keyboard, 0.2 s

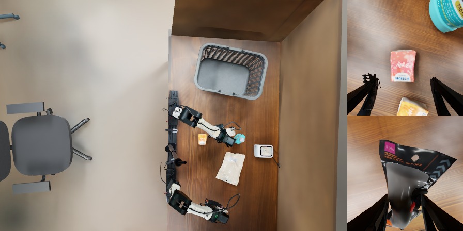R 311 1903 -585, 10 99 -9, -32 -6 -95, 48. L 382 1919 -85, 24 97 7, 25 1 -97, 82. Camera 2009, 3 100 2, 100 -3 0

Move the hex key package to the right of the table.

R> d1 f3 s29 q1 x45 L> x1
